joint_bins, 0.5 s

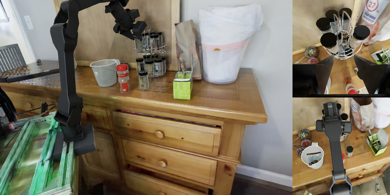R joints 38 104 117 -66 5 10, 366 267 225, 52 29 -80, 45 -89 -3, 53. Camera 134 -593 347, 25 85 -46, 94 -32 -9

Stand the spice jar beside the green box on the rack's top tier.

115 91 37 149 166 195 157
